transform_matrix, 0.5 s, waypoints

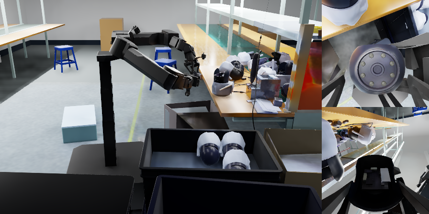R 585 -71 127, 57 82 -1, -82 57 12, 69. L 589 -32 150, 16 -43 -89, -53 -80 29, 99. Base. Camera 98 -2050 658, 12 93 -34, 99 -13 0
right matrix: -0.106 -0.815 0.569 0.585 0.057 0.567 0.822 -0.071 -0.993 0.120 -0.014 0.127; gripper: 0.069
left matrix: 0.836 -0.526 0.155 0.589 -0.423 -0.799 -0.429 -0.032 0.349 0.293 -0.890 0.150; gripper: 0.099
base: 0.000 0.000 0.000

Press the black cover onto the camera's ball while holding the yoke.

right matrix: -0.107 -0.815 0.569 0.585 0.058 0.566 0.822 -0.071 -0.993 0.121 -0.014 0.127; gripper: 0.057
left matrix: 0.839 -0.522 0.157 0.592 -0.418 -0.801 -0.428 -0.034 0.349 0.294 -0.890 0.140; gripper: 0.100
